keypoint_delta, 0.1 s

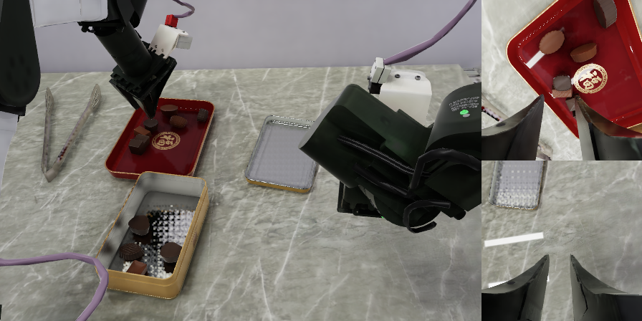R 151 378 352, 13 58 81, 99 -1 -15, 27. L -196 450 650, 21 92 32, 75 5 -65, 44. Camera 516, -1 68 73, 100 2 0

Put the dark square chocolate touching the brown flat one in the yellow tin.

R500500500504500499495500501 L499500501506498497506502497
